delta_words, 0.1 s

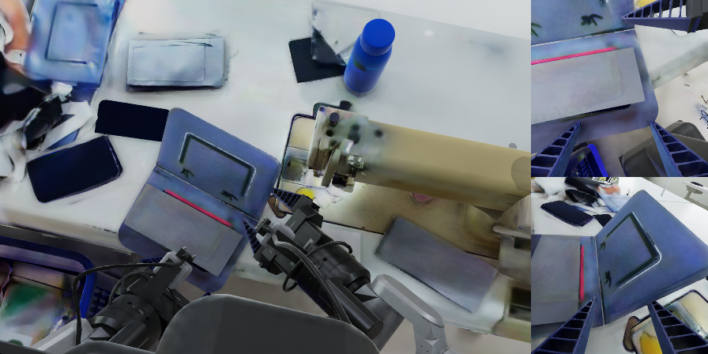R -13 1085 192, -63 42 65, 62 -23 75, 65. L -131 1121 78, 41 76 50, 77 1 -64, 87. Camera 1134, 0 98 22, 100 0 0

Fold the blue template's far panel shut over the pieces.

R right 2 up 11 away 4 tipaway 4 ccw 7 tipright 4 close 20 L right 0 open 1
